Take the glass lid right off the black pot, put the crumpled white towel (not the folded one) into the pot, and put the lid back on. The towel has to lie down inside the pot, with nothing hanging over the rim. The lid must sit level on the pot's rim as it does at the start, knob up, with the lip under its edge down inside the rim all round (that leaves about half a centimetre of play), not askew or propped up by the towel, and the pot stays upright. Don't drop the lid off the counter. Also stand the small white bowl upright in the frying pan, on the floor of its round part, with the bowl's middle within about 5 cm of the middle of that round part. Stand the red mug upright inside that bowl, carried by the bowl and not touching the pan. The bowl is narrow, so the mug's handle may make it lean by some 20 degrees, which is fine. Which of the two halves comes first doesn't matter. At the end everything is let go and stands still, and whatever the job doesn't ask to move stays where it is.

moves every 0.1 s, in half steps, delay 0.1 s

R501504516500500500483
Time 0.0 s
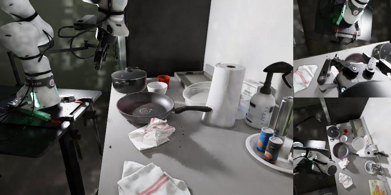C524 R450552446466592520507481598088e370439467

R503506532500500500483
R507512560500500498487
R511514579
R512518593497500494500
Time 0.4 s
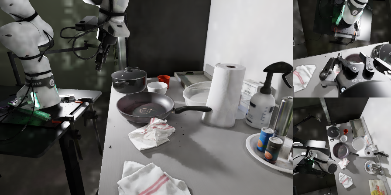C524 R451554451465592520506481598072e370439467

R512518597497500490500
R510518597495500488500
R508516596495502486500
R508516594497502486500
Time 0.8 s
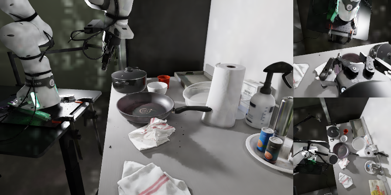C524 R453558465467593517503483598072e370439469

R508514594497502486500
R508514594497500486500
R508514594497500486500
R508514594497500486500
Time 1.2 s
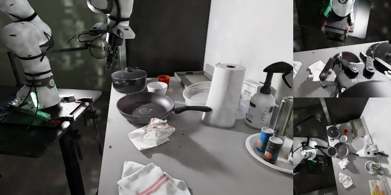C524 R455561479472595515500484599072e369439471

R506514594497502488500
R508514592497502488500
R508516592497502488500
R510518591497500488500
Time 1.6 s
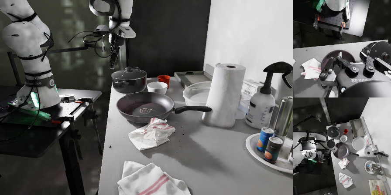C524 R456563493477596512497486599072e369439472

R512522593497500488500
R512524593497500490500
R514526595497500490500
R514526595497502492500
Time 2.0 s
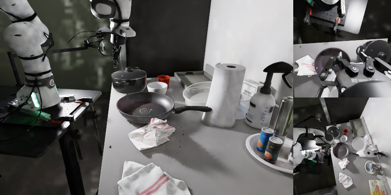C524 R457566506482598510494489599072e371439474

R516526595497502492500
R518524597497500492500
R521522599497500492500
R523522598497500492500
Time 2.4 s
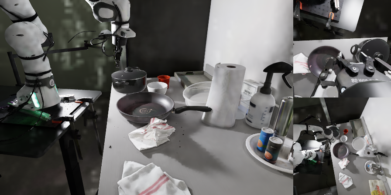C524 R458570520486599508492491599072e375439477

R522524596497500492500
R524524594495498490500
R524526594493498491500
R524526594493498491500
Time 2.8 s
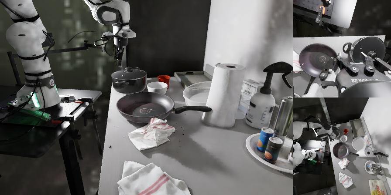C524 R460573533491599506490493599072e382440480

R524526596495498492500
R524526596495498492500
R527526598495498492500
R527526598495498492500
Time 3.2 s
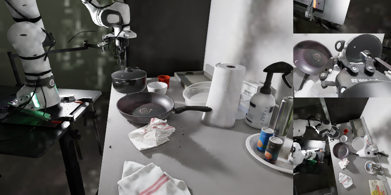C524 R461576547495600503487496599072e390442484

R525526600495498492500
R524526594495498492500
R524526586495498492500
R522522572497500494500
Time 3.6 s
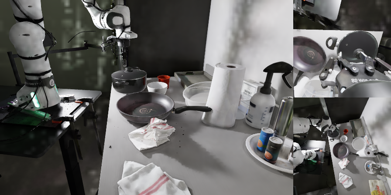C524 R463579560498600500485499599072e397445488

R520516550
R520514540
R519510534
R517508533
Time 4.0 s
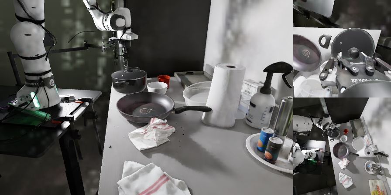C524 R464582566499600500485499599072e402448492

R515508531
R514508527
R514508525
R514508523
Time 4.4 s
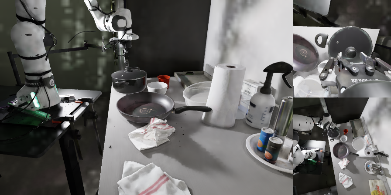C524 R465583570499600501485499599072e405450493

R514506523
R514504517
R511502509
R510502505
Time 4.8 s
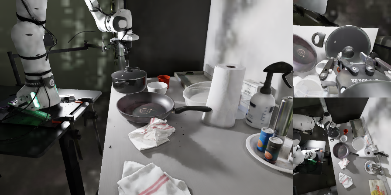C524 R465583573499600501485498599072e406451494

R510500501
R510500501
R510500501
R508500501
